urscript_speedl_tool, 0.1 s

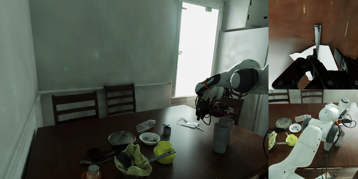R 530 470 1156, -11 98 19, -87 -1 -49, 43. Camera 563, 1 21 98, 100 -3 0

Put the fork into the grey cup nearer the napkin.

speedl(in_tool([0.007, -0.014, 0.025, -0.01, -0.02, -0.02]), a=5)
rq_move(131)
